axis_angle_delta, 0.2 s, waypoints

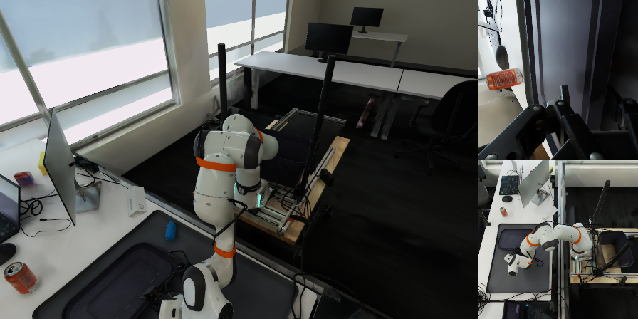R -622 -13 52, -20 86 -47, 4 -47 -88, 40. Camera -782 -523 951, 66 48 -58, 59 -81 0

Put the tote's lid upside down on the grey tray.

position: 0.9 -2.2 -1.0; rotation: -0.99 -0.12 -0.12 8.4; gripper: 4.0
